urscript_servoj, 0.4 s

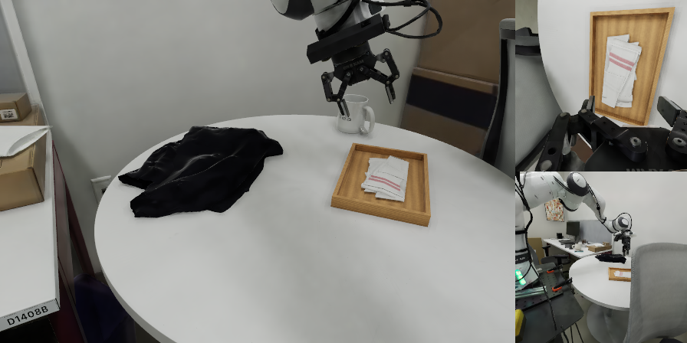R joints 14 57 -29 -69 3 108 32, 682 -139 163, -28 -33 -90, 57 70 -43, 87. Camera 104 329 403, 82 -31 -48, -35 -94 0
servoj([0.2513, 0.9996, -0.5119, -1.2056, 0.0598, 1.8900, 0.5620])
rq_move(2)

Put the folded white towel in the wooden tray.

servoj([0.2505, 0.9975, -0.5122, -1.2075, 0.0605, 1.8919, 0.5736])
rq_move(1)
